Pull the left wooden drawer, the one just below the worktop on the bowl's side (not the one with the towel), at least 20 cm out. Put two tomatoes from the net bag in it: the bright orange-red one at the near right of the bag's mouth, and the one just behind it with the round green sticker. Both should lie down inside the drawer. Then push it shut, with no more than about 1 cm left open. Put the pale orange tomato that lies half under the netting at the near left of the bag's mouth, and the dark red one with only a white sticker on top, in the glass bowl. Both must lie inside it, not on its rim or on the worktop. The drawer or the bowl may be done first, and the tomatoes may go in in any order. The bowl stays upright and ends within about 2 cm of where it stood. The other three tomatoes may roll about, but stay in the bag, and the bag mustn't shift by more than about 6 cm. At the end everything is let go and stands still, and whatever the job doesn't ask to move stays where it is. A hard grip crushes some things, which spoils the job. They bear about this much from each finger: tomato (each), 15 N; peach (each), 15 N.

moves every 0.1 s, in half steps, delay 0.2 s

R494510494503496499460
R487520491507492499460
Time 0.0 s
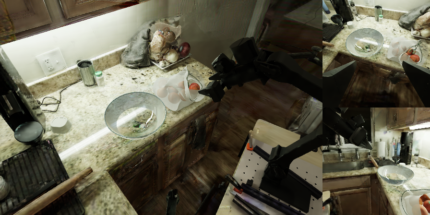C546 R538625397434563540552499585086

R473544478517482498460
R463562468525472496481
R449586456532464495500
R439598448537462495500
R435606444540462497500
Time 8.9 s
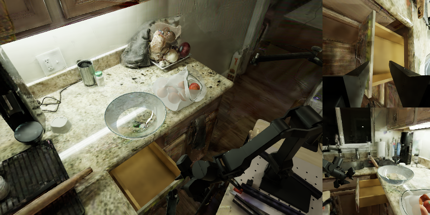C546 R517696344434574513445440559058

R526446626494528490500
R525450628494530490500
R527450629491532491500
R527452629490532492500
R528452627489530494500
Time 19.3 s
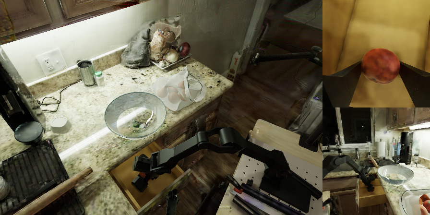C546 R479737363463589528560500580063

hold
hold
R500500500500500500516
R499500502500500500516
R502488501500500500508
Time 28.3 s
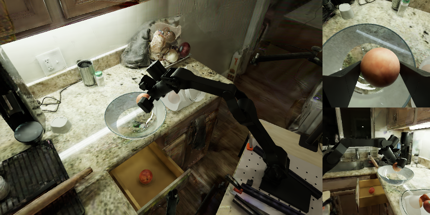C546 R472670417436572527536497593065

R471580495500504500500
R479572497501504503500
R483554498
R486542501
R489532503
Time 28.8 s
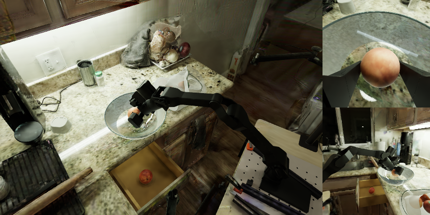C546 R464688415435571528538498592065

R494528503
R496514503
R498506499
hold
hold
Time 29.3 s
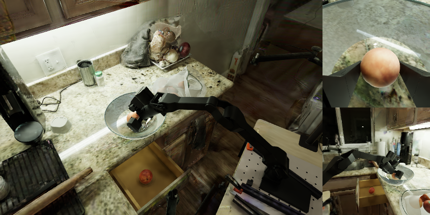C546 R463693415436571528538498592065

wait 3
R500500500500500500515
R498502499500498500515
R503486499500500500507
R506474497
R527448488501496498500
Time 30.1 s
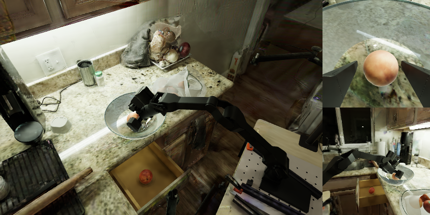C546 R463692415435571528538498592079

R545426481502492496500
R575418473506484494500
R597420465508478490500
R610438487510480490500
R615452515510484490500
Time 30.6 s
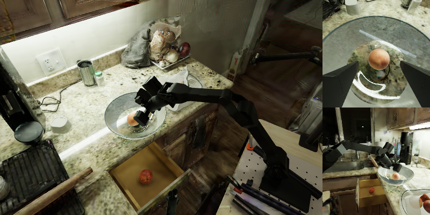C546 R476674410435572525529494595079

R616476559510494490500
R613494581508500490500
R608502594507504492500
R606506597507504492500
R601510599508504490500
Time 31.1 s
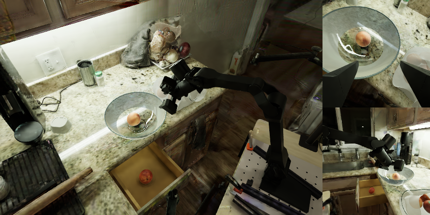C546 R504666424439574527523485596079

R597512602507506492500
R594516607507506492500
R589520608508504493500
R582530612507500492500
R577536613506500494500
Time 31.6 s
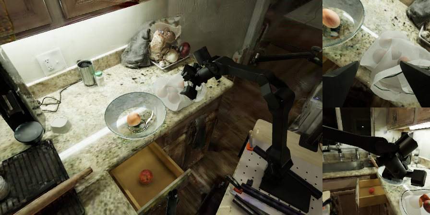C546 R528669451445576534527477594079

R550544603
R528550593501502498500
R507542561
R502528538
R498514517
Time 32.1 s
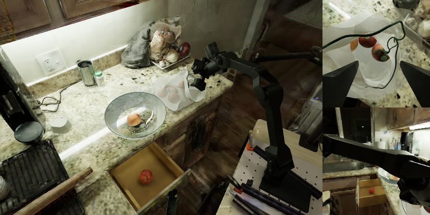C546 R540679475447577537527474593079

R497506505
R502504501
R503504499
R501504498
hold
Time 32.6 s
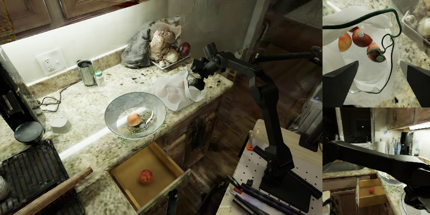C546 R539681477447577537526474593079

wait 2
R493512505
R486522508
R473540519
R463556525
R465552526
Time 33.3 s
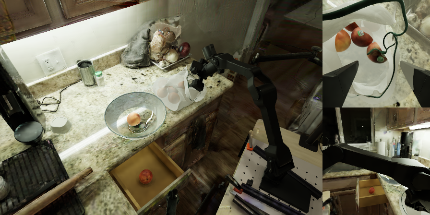C546 R537685478447577536526474593079

R471544523
R477530517
R482524515
R485520510500500500496
R490516510
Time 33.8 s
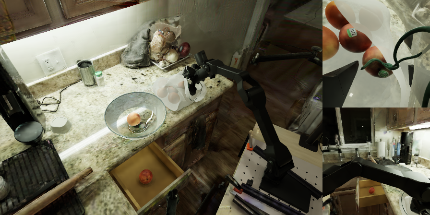C546 R530696483447577536526474593079

R493510505500500500487
R496504503502500501492
R497500501500500500495
hold
hold
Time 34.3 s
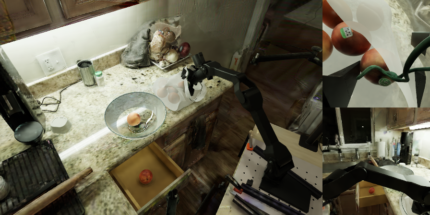C546 R528698484447577536526474593066

hold
hold
R505492496
R508482493
R516460491500504500500
R521444487499506502500
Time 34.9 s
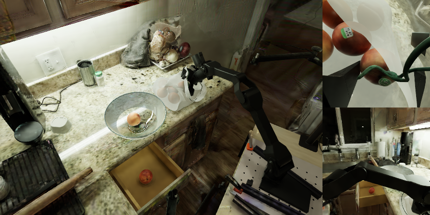C546 R529698483447577536526475593066

R519432486491520504500
R520430488483536506500
R513430477479544509500
R507430470480546512500
R496436454482542513500
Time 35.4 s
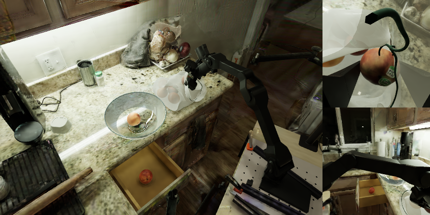C546 R533682480453579539546484587066

R492442445483538511500
R490460456489524508500
R491474470493514505500
R500490488497506501500
R500494496
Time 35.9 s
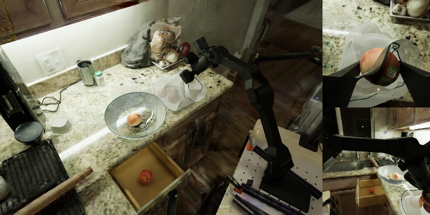C546 R531670469458581541568498573066

hold
hold
R501494503
R499494502
hold
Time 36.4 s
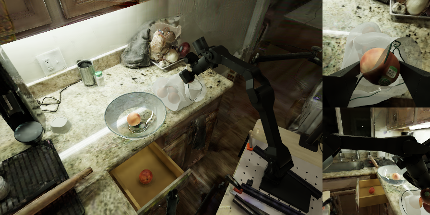C546 R531670469459581542569498572066

hold
hold
R496500486
R493498476497500501500
R481500444491500500500
R474498419488500500500
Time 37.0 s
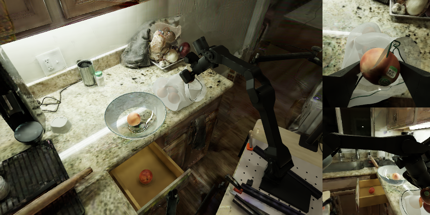C546 R530670467459581541569498572066

R463498388485500498500
R459498372483498498500
R458496365484496496500
R462496367484496496500
R462498367485496494500
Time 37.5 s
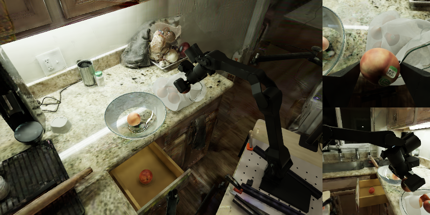C546 R521668440460586531568506573066

R460498366486494492500
R462500367487492491500
R462500367487492491500
R462500367490490490500
R462498367490490490500
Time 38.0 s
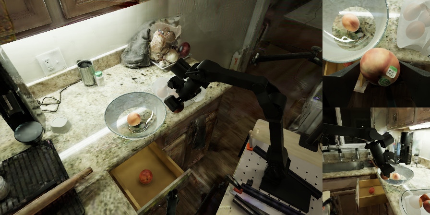C546 R512667406465592518564510576066

R463510368492490489500
R462516370492490489500
R463542377495494488500
R465562385496500486500
R471594411497508485500
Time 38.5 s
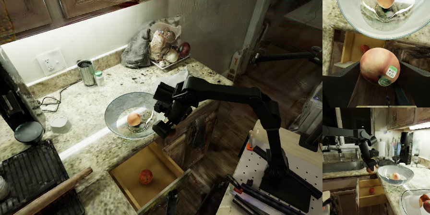C546 R502670373473596509558509581066

R476614432496512486500
R483628452500514488500
R485632457501514489500
R488622473502510492500
R492612486500506496500
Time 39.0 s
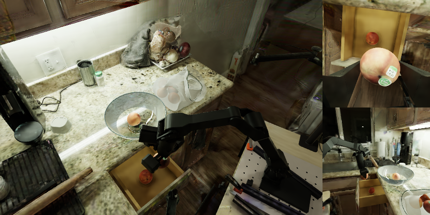C546 R497699356484598511566502575066

R493604496
R495602497
R496594500
R497588501
R497566501
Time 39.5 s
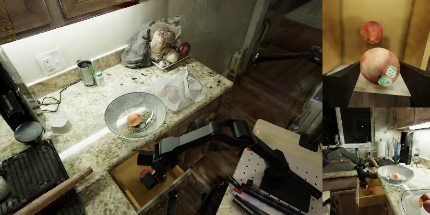C546 R496725354487598512568501573066

R498550499
R496534498
R498532499
R500516500
R500504500
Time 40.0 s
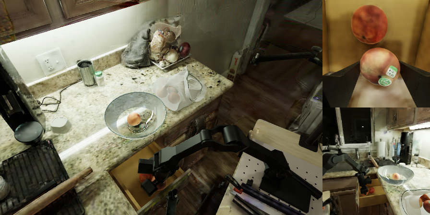C546 R495737354487598512568501573066

hold
hold
R500502500500500500514
R501502498500500500514
R503488499500500500507
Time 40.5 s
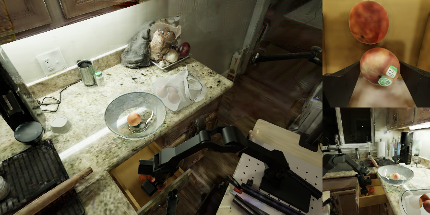C546 R495738354487598512568501573073

R504474502
R503438499
R505412498
R506400494508478507500
R513408489516456513500
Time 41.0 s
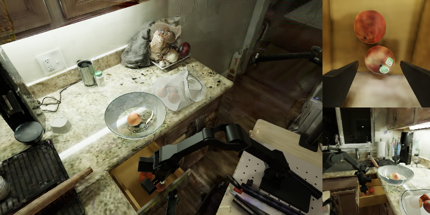C546 R496727354487598512568501573079

R514434483520450513500
R514454483518456512500
R519468478517458511460
R524476470518456512460
R535486453523448513461
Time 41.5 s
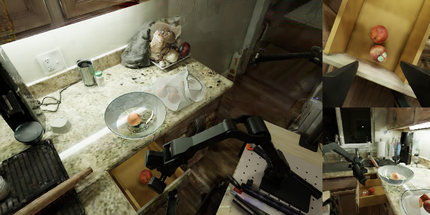C546 R499710350471594517537495593065

R545492440525440514483
R548498433528436515500
R548502433530438516500
R543512444528444515500
R535516453526450515500
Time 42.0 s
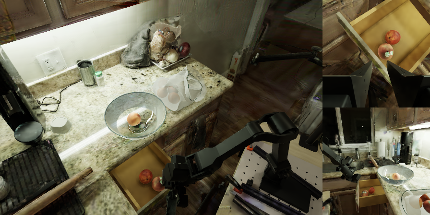C546 R510708336450585515489476597025

R525524468525458514500
R521530475524462515500
R514546487527464517500
R512562495533462518500
R506572501538466519500
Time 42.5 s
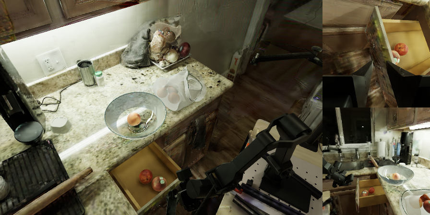C546 R516715329435575511460454579025

R502578505538470519500
R487564507525482512500
R478548506512490507500
R467536507
R463534505
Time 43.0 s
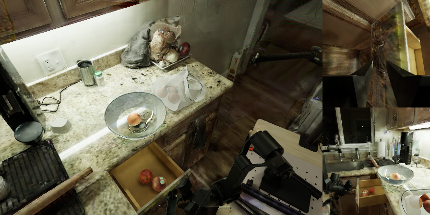C546 R515732330424564512452432555025

R466528504
R472522505
R486512501
R496506500
R500502500500500500475
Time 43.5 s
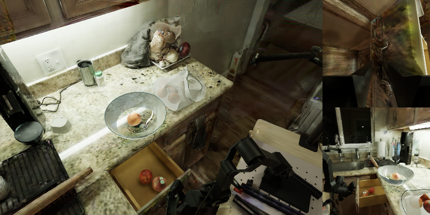C546 R508737331423563512452431555025

R500504500500500500475
R501504498500500500488
R499502497500498500493
R499502497501498498493
R500502500501500498493
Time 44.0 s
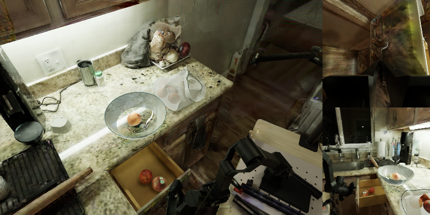C546 R508738331423563512452431554007

R494502506
R488502514
R469502531503500504493
R456504547506500506493
R445502563513502514493
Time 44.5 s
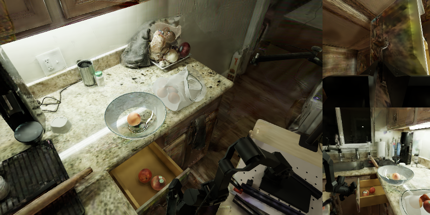C546 R505738334423563513452431554007

R438500571521502521493
R435498576526502523493
R432496577529504523493
R432496577529506523493
R431496579529506523493
